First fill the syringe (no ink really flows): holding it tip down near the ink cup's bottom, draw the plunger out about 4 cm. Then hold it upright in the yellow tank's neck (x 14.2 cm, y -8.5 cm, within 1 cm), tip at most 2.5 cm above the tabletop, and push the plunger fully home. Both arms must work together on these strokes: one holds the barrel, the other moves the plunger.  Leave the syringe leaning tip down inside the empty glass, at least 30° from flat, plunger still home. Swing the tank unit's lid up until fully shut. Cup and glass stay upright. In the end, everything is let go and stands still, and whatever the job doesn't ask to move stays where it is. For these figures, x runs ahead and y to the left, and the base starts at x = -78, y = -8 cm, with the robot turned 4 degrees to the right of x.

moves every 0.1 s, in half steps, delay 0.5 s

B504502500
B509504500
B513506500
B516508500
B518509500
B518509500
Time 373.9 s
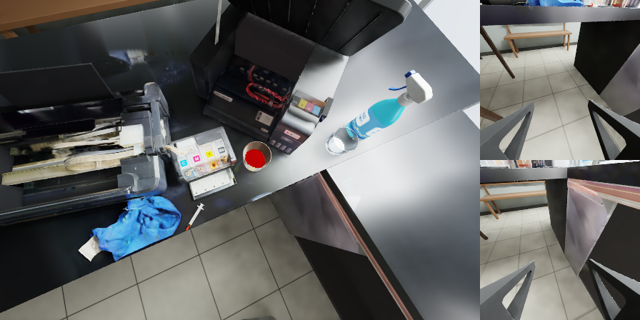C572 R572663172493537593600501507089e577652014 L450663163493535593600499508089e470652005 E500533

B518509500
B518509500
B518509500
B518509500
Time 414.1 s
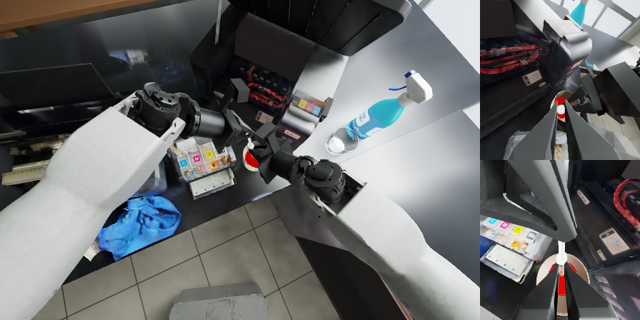C572 R512620294446566553571501571008e613584184 L511604299582556513537466413011e412568198 E500533

L502494502
hold
R500504500
R500504500
R500504500
R500504500
hold
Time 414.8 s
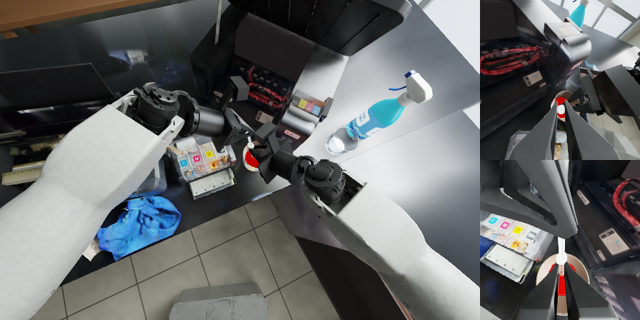C572 R512620294446566553571501571008e613584184 L510603300582556513537466413011e412568198 E500533

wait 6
R500504500
R500504500
hold
R500504500
hold
L498504500500500500504
hold
R502504500 L498504500500500500514
L498502498500500500510
R498494500e504486504 L488496497500500500515
R498484502e504480504 L478490494498500500508
R497456510506500502493 L464472495500498500505
R499436514506502504493 L456454497504496500500
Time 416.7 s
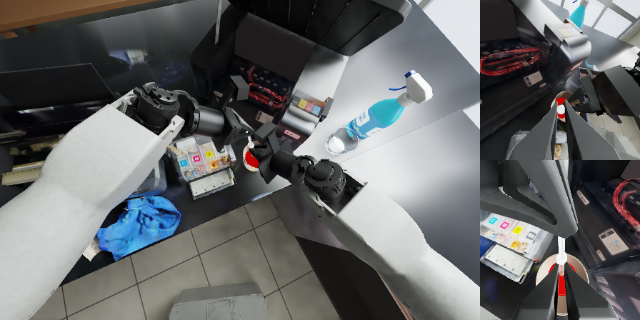C572 R512620294446566553571501571008e613583184 L510603300582556513537467413014e412567198 E500533

R495428512506502504493 L454438495508492499500
R493424512506500504493 L459430489510492499500
R484436503508500507493 L454448470512490499491
R476450494510500507493 L445468460514488499491
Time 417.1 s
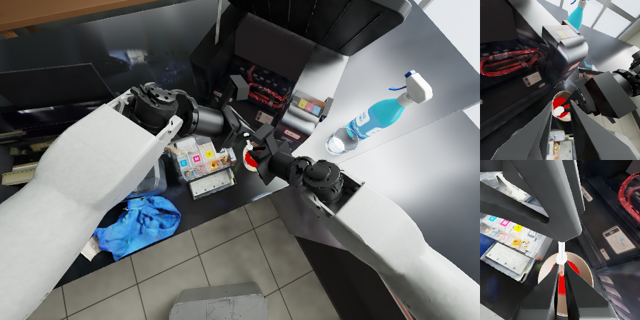C572 R512619294446566552570501571008e613581185 L508600299582556513536467413028e409566197 E500533

R477472490506500506493e504486502 L453488460510492497495
R463490479507500509493e504498498 L447502462510490499491
R452498468513500511493 L443506458512486499491
R452486470515500513493 L462502449510492497495
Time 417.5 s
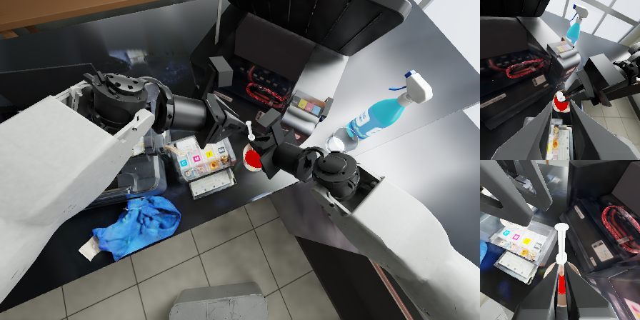C572 R510603296444562555571500571008e613577185 L500584296581553525542476413022e396563192 E500533

R447506460511498513493 L455496453512490497495
R447510462511500513493 L445494460514486499495
R452508466509500513493 L453498456510492499500
R458510473507498511493 L468518474506494498496
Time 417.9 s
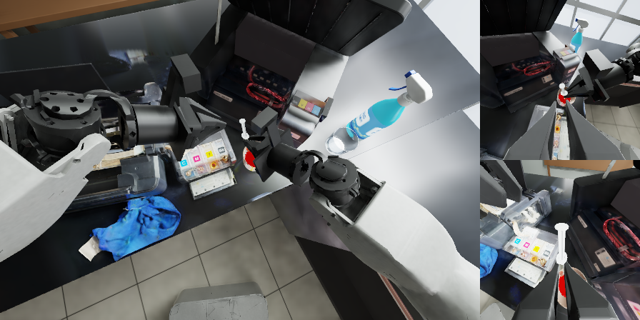C572 R504600293442556560571499570008e613577185 L492581290579550535549483414010e383563185 E500533

R465510481507500509493 L481528489502494500500
R473510488506500506493 L495532490
R480516495e488528499 L505532490
R490518501e490524499 L504532498e502526498
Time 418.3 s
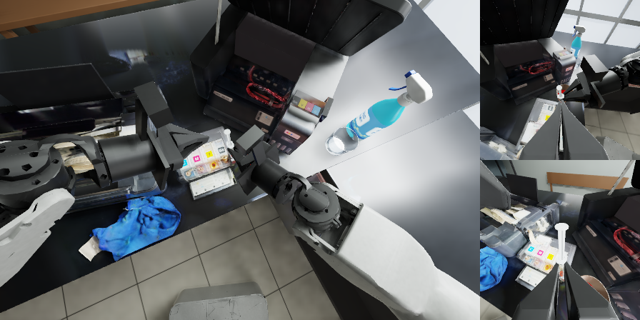C572 R494601285437546563571500570008e613582184 L483577281577544546555491417000e371566176 E500533

R494520504 L504534500e504528498
R496520504 L504540498
R498512504 L504530498
R496510504 L504526500
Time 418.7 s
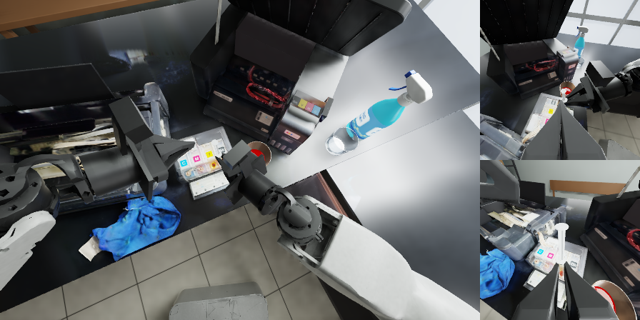C572 R490602283436542564571500571008e612585184 L481579280577543548556492418000e368567173 E500533

R496514504 L504528500
R496514504 L506528498
R496510502 L504526498
R498506502 L502520498
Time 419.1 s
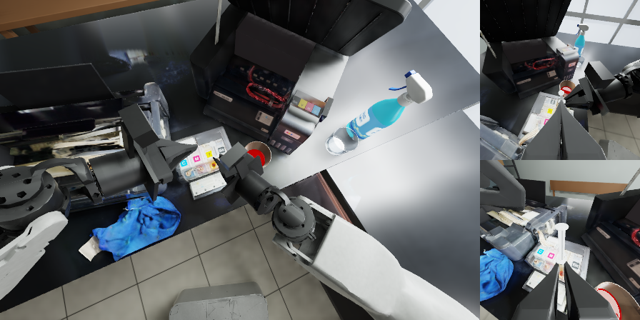C572 R489605284436542564571500571008e611587184 L482582281577543548556491418000e369570173 E500533

L500514498
L500514498
L500514498
L500512498
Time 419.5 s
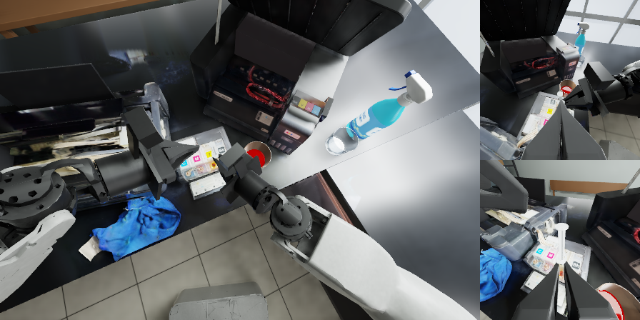C572 R488606284436542564571500571008e610587184 L482584281577543548556491418000e369571173 E500533

L500510498
L500506500
L500504500
hold
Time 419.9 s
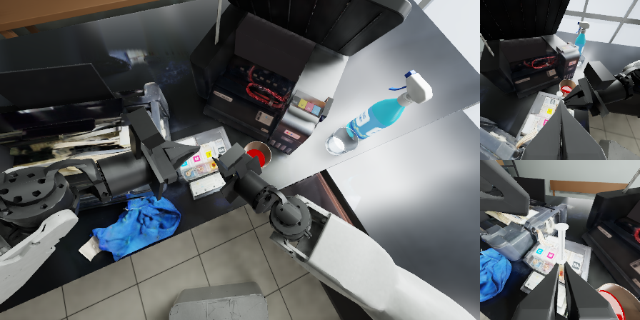C572 R488606284436542564571500571008e610588184 L482585281577543548556491418000e369571173 E500533

hold
hold
hold
hold
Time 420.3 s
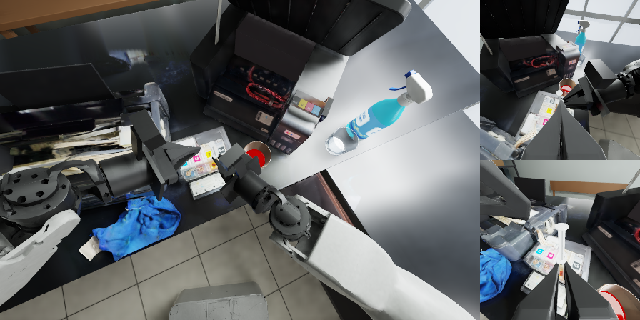C572 R488607284436541564571500571008e610588184 L482586281576543548556491418000e369571173 E500533

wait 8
R498504500 L502504500
R498508500 L504506502
R496512500502500502493 L504508502
R494516500504500504493 L504508502
R494518500 L504506502
R494520500502500502493 L502506502
R494518500 L502506502
R494516500502500502493 L502506502
R494516500502500502493 L504506502
R494514500 L504508502
R498516500 L504508502
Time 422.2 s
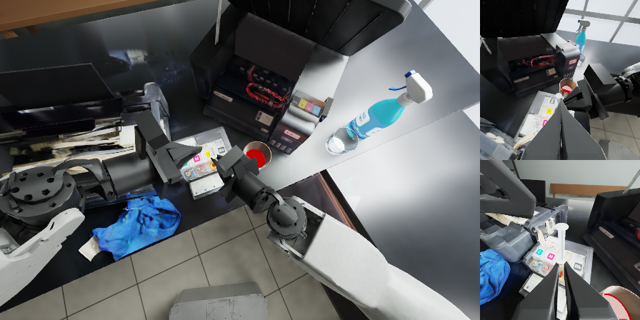C572 R487608284435538565571500571008e610590184 L483586282576543548556491418000e370571174 E500533

R500516500 L504508504
R502516500 L504508504
R502516498 L506508502
R504514496 L506508502
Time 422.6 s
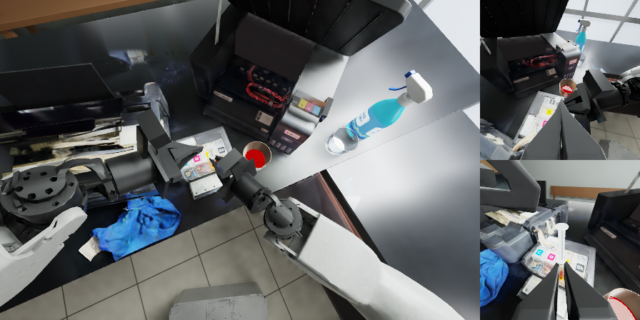C572 R486610285434536566571500570008e609591183 L484587282577543548556491418000e371572174 E500533

R506514494 L504508502
R506516496 L504508504
R504516500 L504508504
R502514500 L504508502
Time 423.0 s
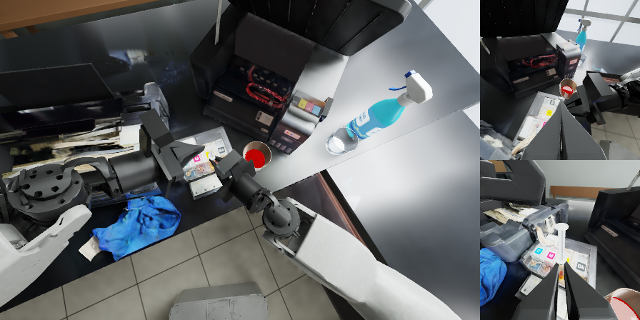C572 R486612285434536566571500570008e609592183 L484588283577543548556491418000e371572175 E500533

R502510500 L504508502
R502510500 L504508504
R502510500 L506508504
R502512500 L506508502
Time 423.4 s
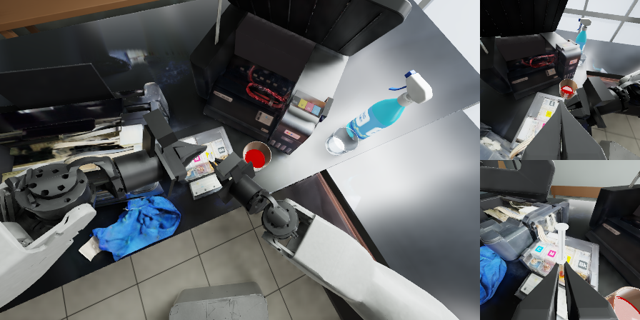C572 R486614284434536566571501571008e609592183 L485588283577543548556491418000e372572175 E500533

R502512498e500514494 L504508502
R504512498e500514494 L504508504
R504516498 L504508504
R504516498 L504508502
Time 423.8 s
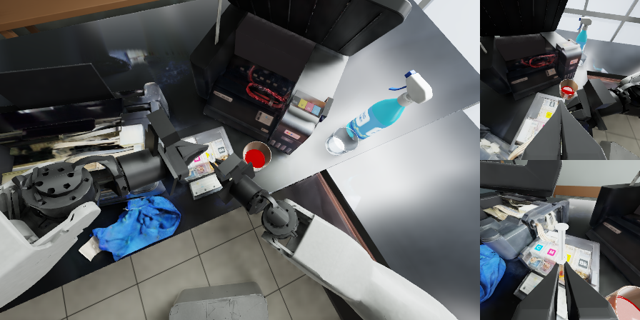C572 R486615284434536566571501571008e609593182 L486589284577543548556491418000e373573176 E500533

R502516498 L504508502
R504520498500502500493 L504508504
R504520498 L504508504
R504522498 L506508502
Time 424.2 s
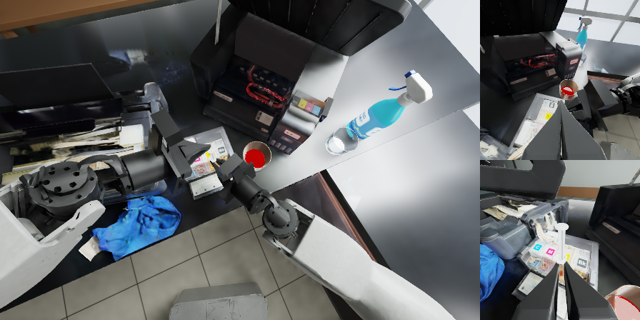C572 R486615284434535566571501571008e609594182 L487590284577543548556491418000e374573177 E500533

R502522500498500498493 L504508502
R502524500500500500493 L504508504
R500520500 L504508504
R500512500 L502506502
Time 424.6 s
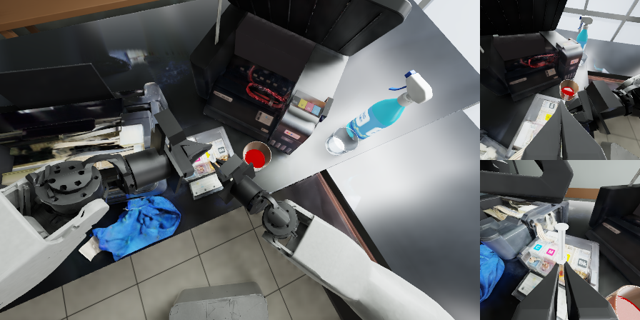C572 R486615284433533567571501571008e609595182 L488591285577543548556491418000e374573177 E500533

R500506500 L502504500
hold
R500504500
hold
